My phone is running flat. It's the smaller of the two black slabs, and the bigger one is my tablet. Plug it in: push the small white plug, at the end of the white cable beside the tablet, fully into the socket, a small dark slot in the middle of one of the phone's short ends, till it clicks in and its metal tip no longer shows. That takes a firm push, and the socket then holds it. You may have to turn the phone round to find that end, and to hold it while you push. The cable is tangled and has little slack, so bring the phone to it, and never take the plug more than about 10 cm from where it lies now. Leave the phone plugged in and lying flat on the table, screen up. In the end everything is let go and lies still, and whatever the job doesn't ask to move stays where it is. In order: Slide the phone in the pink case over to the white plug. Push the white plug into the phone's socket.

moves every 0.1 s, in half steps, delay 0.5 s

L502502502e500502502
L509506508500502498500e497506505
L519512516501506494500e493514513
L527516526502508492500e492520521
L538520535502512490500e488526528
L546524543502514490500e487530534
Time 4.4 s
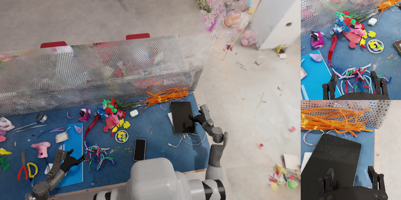C564 R571786363471558576593499536073e581777240 L392756294528558576595498467073e410745180

L557526547502518488500e485532540
L569526551502520488500e484534548
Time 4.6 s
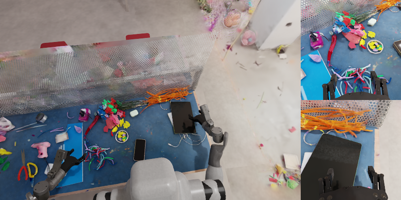C564 R571786363471558576593499536073e581777240 L393757295529558576594497466073e410746181

L578526555504522491500e482534554
L586526557504526493500e479532559
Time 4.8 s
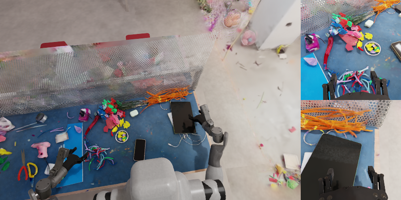C564 R571786363471558576593499536073e581777240 L396759298533556576593494463073e409748183

L593524554502528492500e478530567
L599522552501530496500e477526571
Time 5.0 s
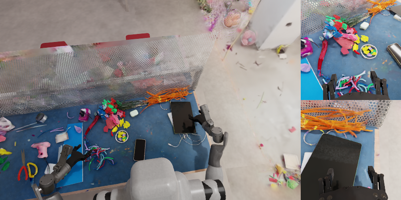C564 R571786363471558576593499536073e581777240 L401762303539555574591491458073e408751187

L605522547500532498500e476520575
L606522541500534502500e476516577
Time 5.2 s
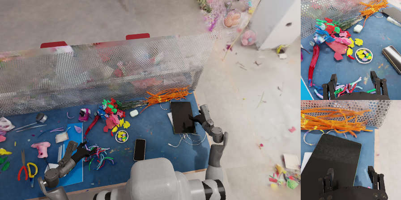C564 R571786363471558576593499536073e581777240 L408765308547552571587488452073e406754192

L603524534499534506500e475510579
L601526526498534508500e476504577
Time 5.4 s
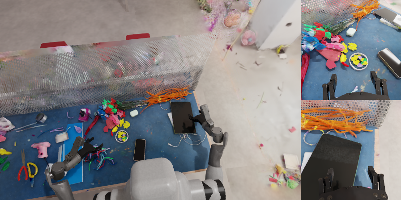C564 R571786363471558576593499536073e581777240 L417768314554551567582486444073e404758198

L592530520498532512500e478498575
L581532513499532516500e478492573
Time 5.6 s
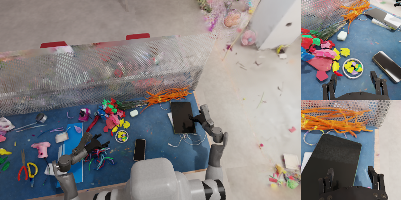C564 R571786363471558576593499536073e581777240 L430771320564550559573485434073e401761207

L572536507498530520500e479486571
L561540501498528520500e480482565
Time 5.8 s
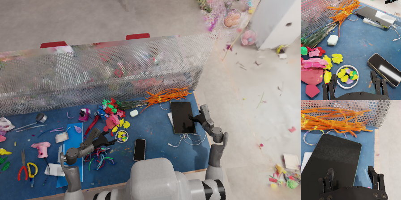C564 R571786363471558576593499536073e581777240 L438773323568551553567486427073e399762212

L548542496497526522500e481478561
L534544495497524524500e482474557
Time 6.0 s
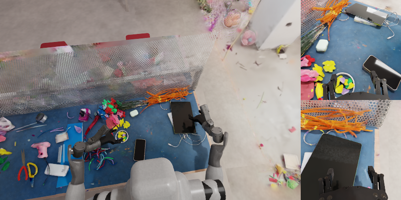C564 R571786363471558576593499536073e581777240 L448776325572554544559487420073e397762220

L522544494497522524500e483472552
L509544494499520524500e485472544
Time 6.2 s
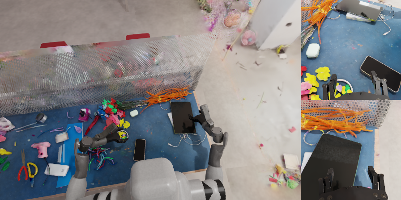C564 R571786363471558576593499536073e581777240 L456780326572559536550490414073e395761227

L500542492499516522500e486472538
L493538492497514522500e487474532
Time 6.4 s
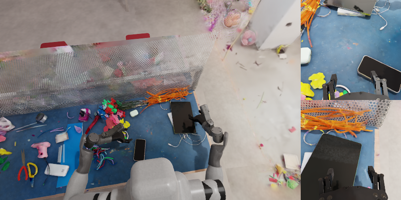C564 R571786363471558576593499536073e581777240 L462784326571565528542493410073e393759234

L489534496498512520500e490476529
L489528496499510516500e491478523
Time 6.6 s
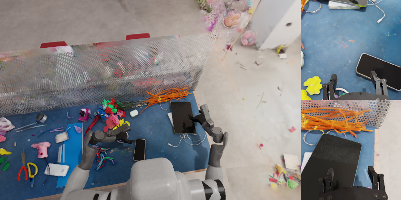C564 R571786363471558576593499536073e581777240 L465789325567571522535495406073e391756239

L487524495499506514500e493482515
L488516498500504510500e496488511
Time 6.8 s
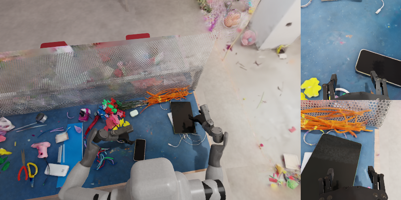C564 R571786363471558576593499536073e581777240 L466793325562577517529498404073e389754244

L492510498499502506500e496492507
L496504501e499496504
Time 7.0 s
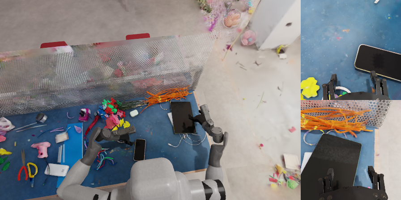C564 R571786363471558576593499536073e581777240 L465797324557581514525499403073e388751247

hold
hold
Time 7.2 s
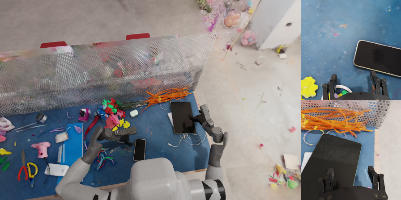C564 R571786363471558576593499536073e581777240 L464800323553584511522500402073e387749249

hold
hold
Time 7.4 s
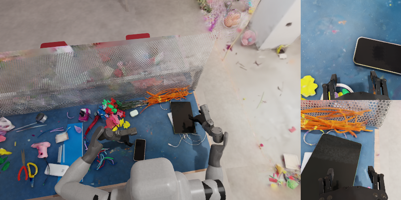C564 R571786363471558576593499536073e581777240 L463801323550586511521500402073e387748250

L501508496500502500460
L503512495500504500460
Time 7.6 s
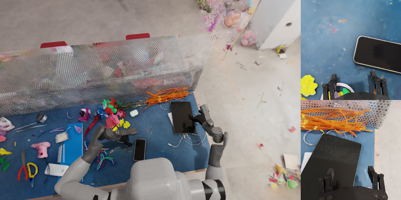C564 R571786363471558576593499536073e581777240 L463801323550586511521500402073e387748250

L504524493500502500463
L504530493500502500482e494492499
L506532493500504500493e495490503
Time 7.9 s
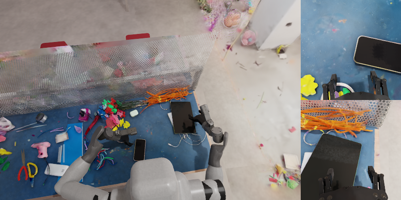C564 R571786363471558576593499536073e581777240 L462801323550586510521500402073e387748250

L505526497
L509518498
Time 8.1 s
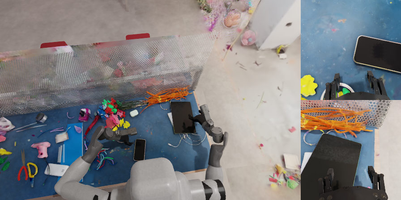C564 R571786363471558576593499536073e581777240 L462802323550586510520500402050e387748250

L511510496500502500500
L513506499
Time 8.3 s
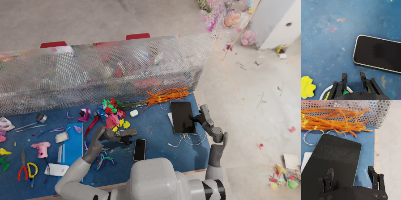C564 R571786363471558576593499536073e581777240 L463805322550586510519500402027e387748250

L516502503
L517500508e503496517
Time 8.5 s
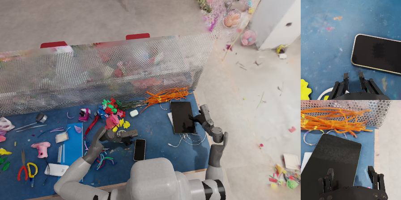C564 R571786363471558576593499536073e581777240 L463808322550586510518500402023e387747250

L519500508e502494519
Re489504504 L521500507
